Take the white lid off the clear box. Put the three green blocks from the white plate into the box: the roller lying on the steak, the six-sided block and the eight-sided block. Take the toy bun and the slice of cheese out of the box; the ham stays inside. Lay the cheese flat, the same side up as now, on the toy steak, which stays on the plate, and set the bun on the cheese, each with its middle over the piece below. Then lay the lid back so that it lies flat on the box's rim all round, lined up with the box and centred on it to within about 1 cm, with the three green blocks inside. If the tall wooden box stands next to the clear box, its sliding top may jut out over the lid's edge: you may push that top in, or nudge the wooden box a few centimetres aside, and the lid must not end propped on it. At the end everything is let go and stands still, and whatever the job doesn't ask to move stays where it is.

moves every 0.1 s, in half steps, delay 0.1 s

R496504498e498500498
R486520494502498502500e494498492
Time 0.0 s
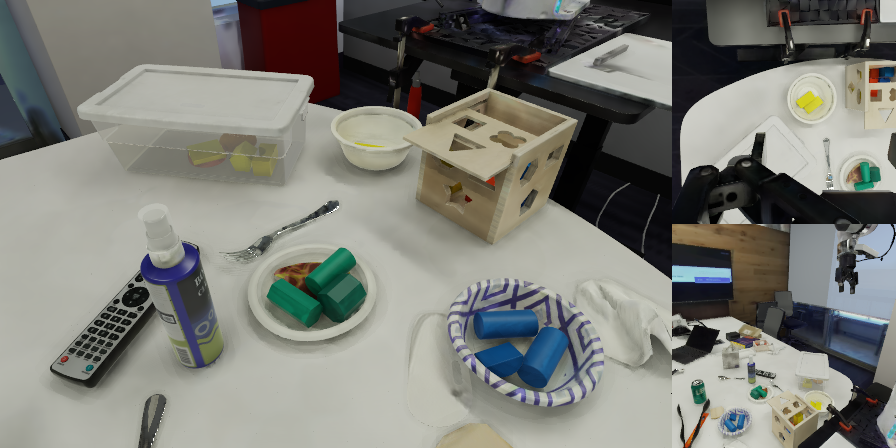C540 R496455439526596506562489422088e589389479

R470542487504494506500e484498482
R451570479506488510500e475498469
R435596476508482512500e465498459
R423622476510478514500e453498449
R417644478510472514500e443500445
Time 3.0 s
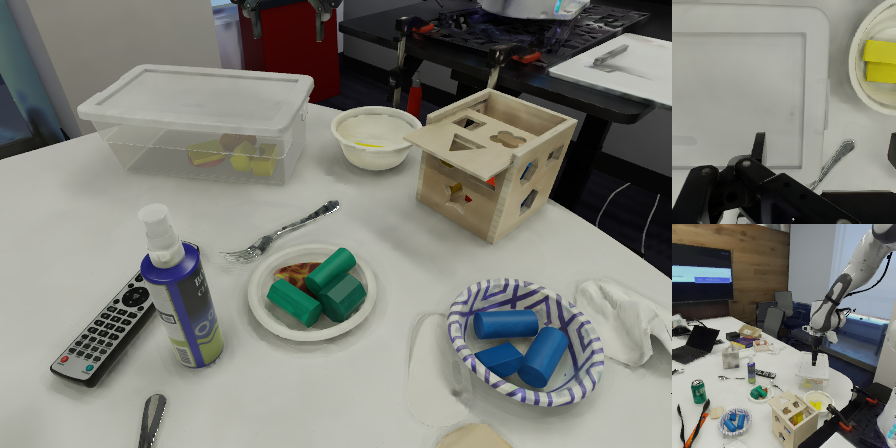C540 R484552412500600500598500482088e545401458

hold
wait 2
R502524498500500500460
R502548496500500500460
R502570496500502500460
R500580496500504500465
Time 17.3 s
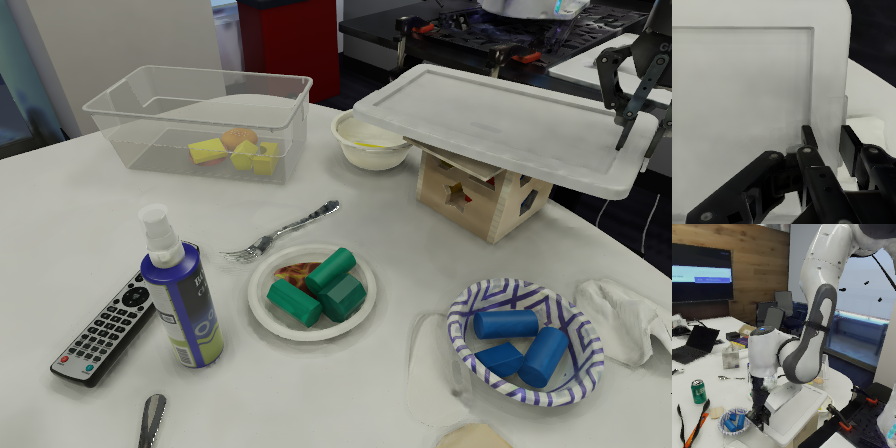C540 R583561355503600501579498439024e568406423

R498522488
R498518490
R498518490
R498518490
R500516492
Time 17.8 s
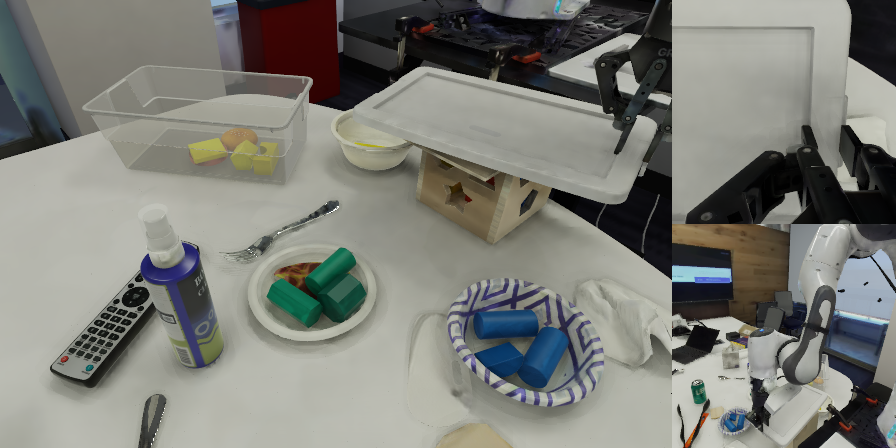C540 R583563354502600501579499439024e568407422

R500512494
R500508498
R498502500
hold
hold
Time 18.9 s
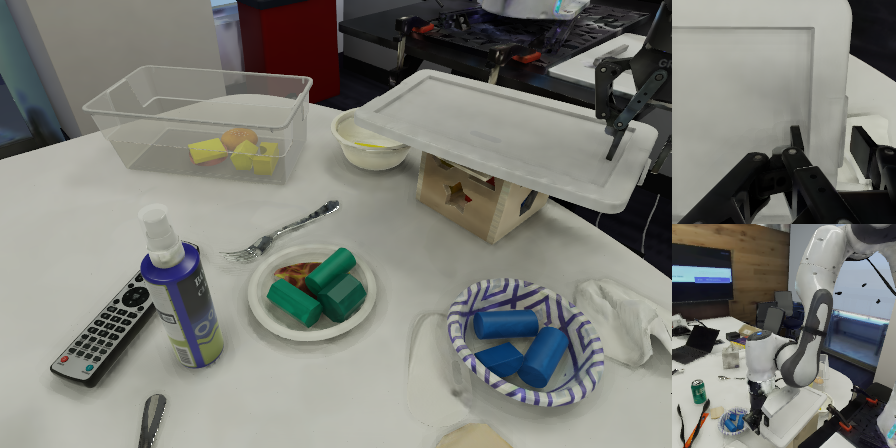C540 R583564353501600501579499438041e568408420

R500478502
R500456502
R500436504
R488424506
R474422507
R446436509
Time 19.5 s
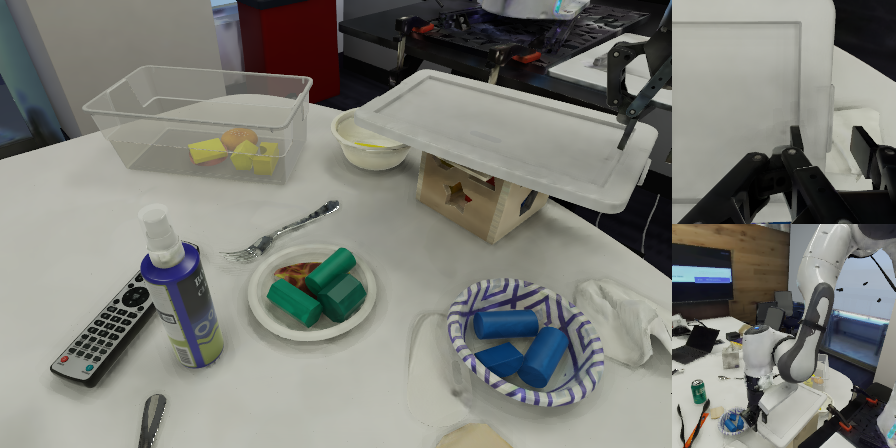C540 R583559351501600501578499438041e568406423

R424452510
R428468512
R422480508
R420488504502500498500
R414492498
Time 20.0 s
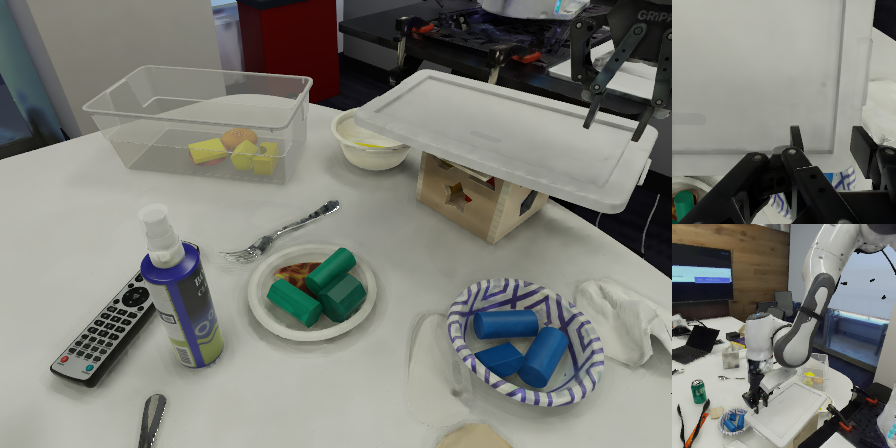C540 R570553350500600501578500437041e565403429

R408498494
R408506490500500496500
R408512488
R438512492
R438514490
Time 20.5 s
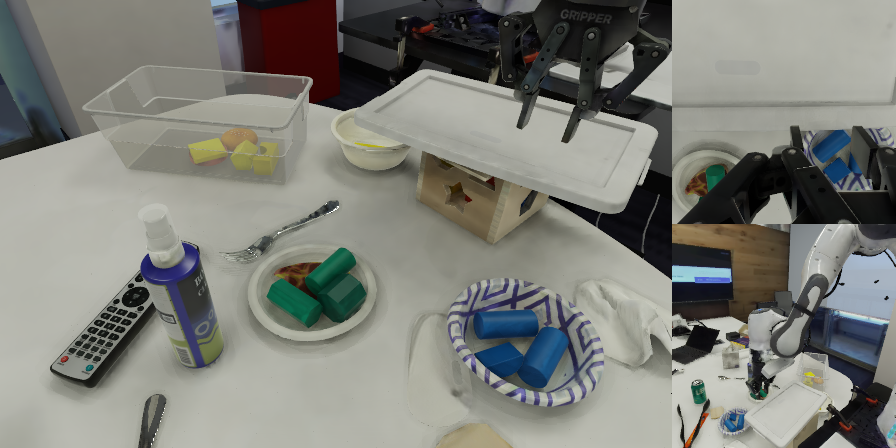C540 R552553349499600501577501436041e560404429

R434514488
R420516486500500496500
R438512488
R434516488
R430518488
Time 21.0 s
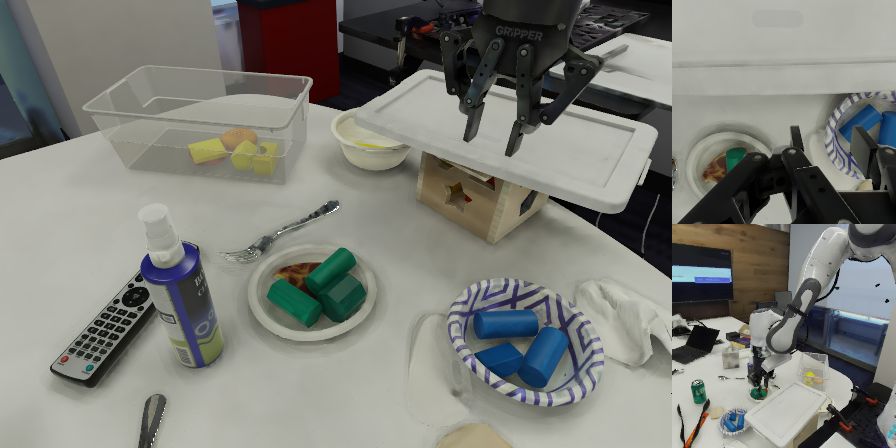C540 R539556347499600501576501435041e554408428

R418520486
R438516488
R434518488
R430522486498498498500
R418524484
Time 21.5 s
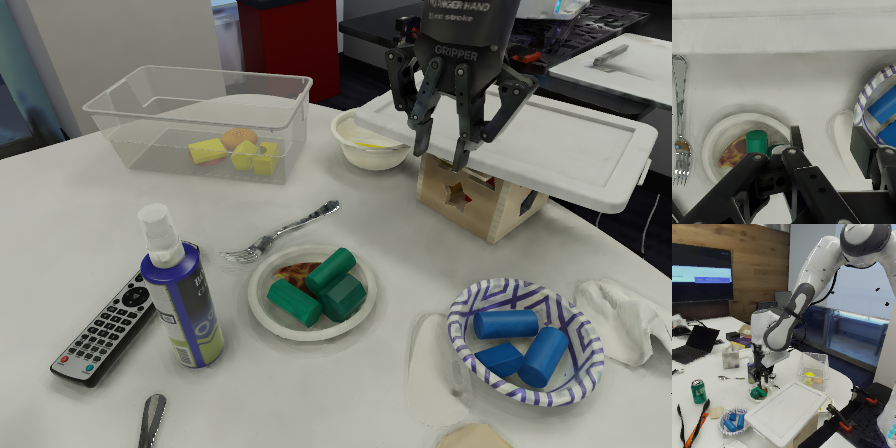C540 R526559345499600501576501435041e548413426

R410528484
R414530486
R426528486
R438524486
R456516487
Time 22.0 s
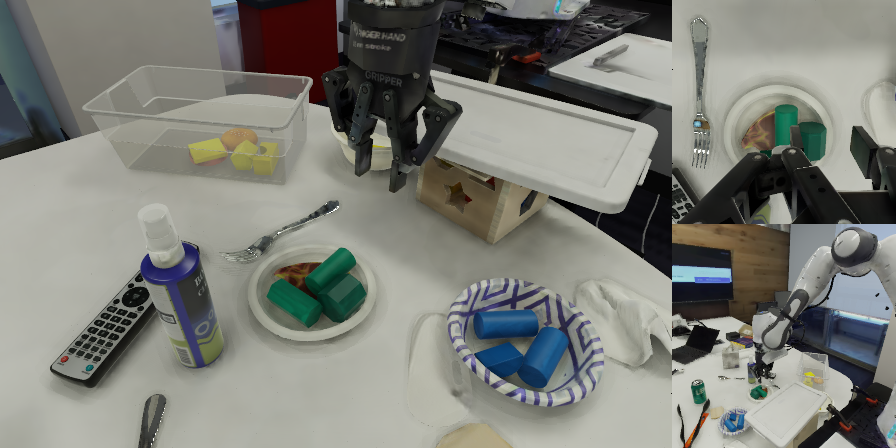C540 R512564344499600501575501434041e542419424

R466514489
R472512491
R476512493
R478512495498498498500
R478510495
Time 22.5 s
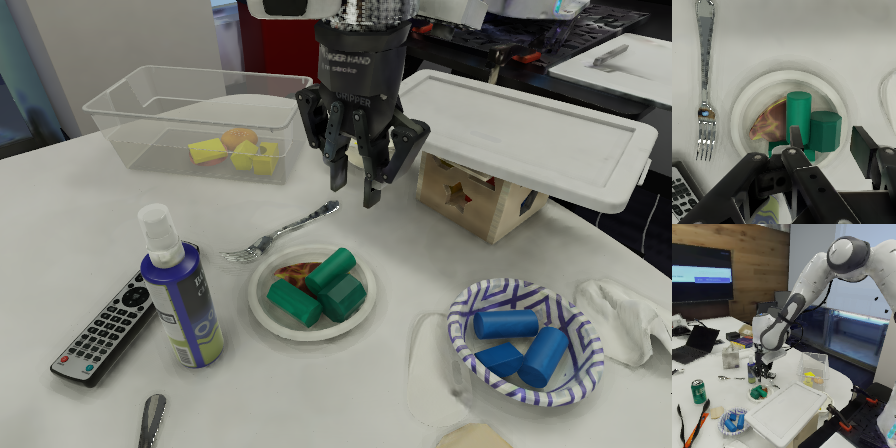C540 R506568342499600501575501434041e539424422

R478510497
R478508497
R482506498
R488502498
R492498498
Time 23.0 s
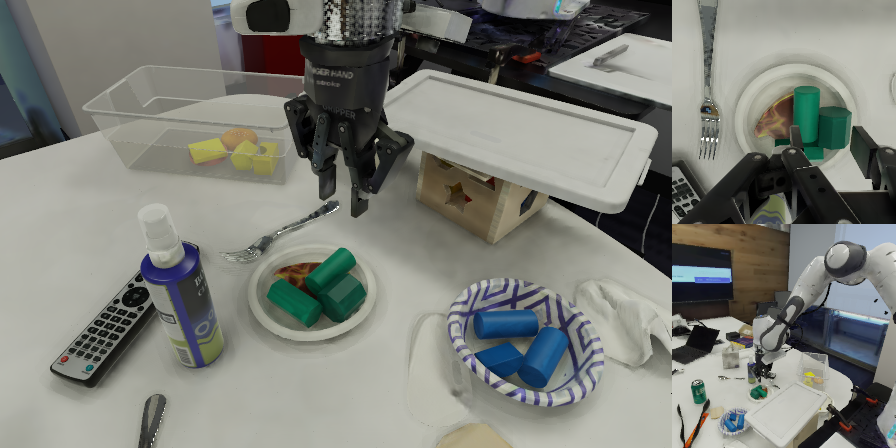C540 R503570342500600500575501433041e537427422

R494496500
R496494500
R498494500
R500496500
R504496500
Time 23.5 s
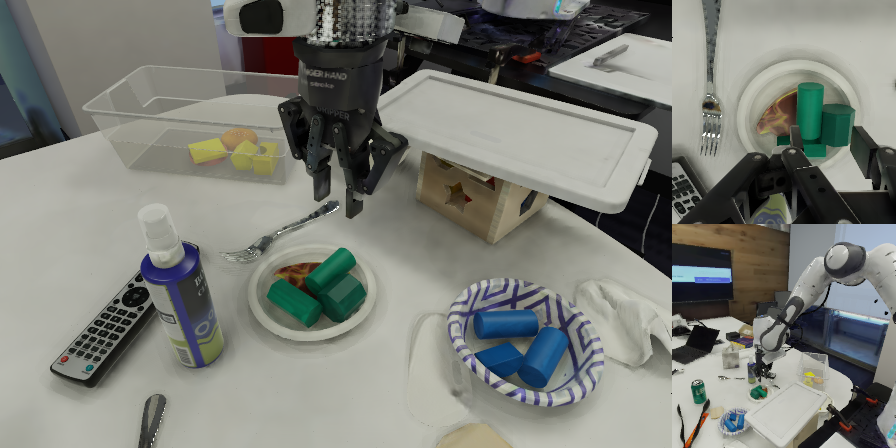C540 R501570341499600500576501434041e537427422

R506496498
R506498500
R504498500
hold
hold
